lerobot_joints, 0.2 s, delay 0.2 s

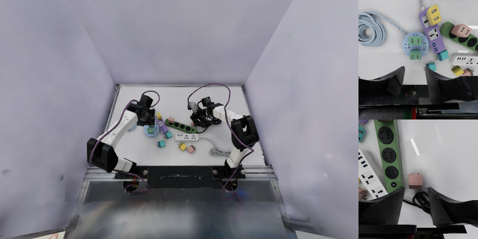R joints 20 102 68 -30 -24 -39, 354 -122 65, 24 52 -82, 91 -42 0, 59. L joints -22 82 70 -57 -9 -22, 275 209 152, 39 2 -92, 2 -100 -1, 56. Camera -167 11 944, 52 -1 -86, -1 -100 0
{"right_j1.pos": 20.2, "right_j2.pos": 102.5, "right_j3.pos": 68.5, "right_j4.pos": -29.6, "right_j5.pos": -23.9, "right_j6.pos": -39.0, "right_grip.pos": 68, "left_j1.pos": -22.0, "left_j2.pos": 81.6, "left_j3.pos": 69.7, "left_j4.pos": -57.0, "left_j5.pos": -8.7, "left_j6.pos": -21.5, "left_grip.pos": 64}

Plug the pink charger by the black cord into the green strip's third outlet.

{"right_j1.pos": 20.7, "right_j2.pos": 104.1, "right_j3.pos": 65.7, "right_j4.pos": -25.0, "right_j5.pos": -23.6, "right_j6.pos": -38.5, "right_grip.pos": 67, "left_j1.pos": -22.0, "left_j2.pos": 81.7, "left_j3.pos": 70.5, "left_j4.pos": -58.0, "left_j5.pos": -8.7, "left_j6.pos": -21.6, "left_grip.pos": 63}
